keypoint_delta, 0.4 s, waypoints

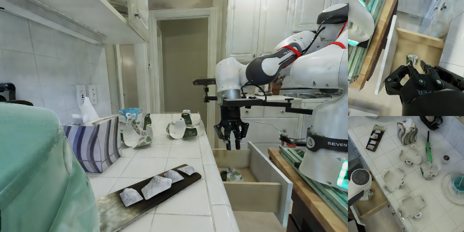R 223 260 613, 4 96 -28, -99 0 -16, 34. Camera 450, -1 21 98, 100 2 0

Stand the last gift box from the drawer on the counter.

R492583500505498499496499498
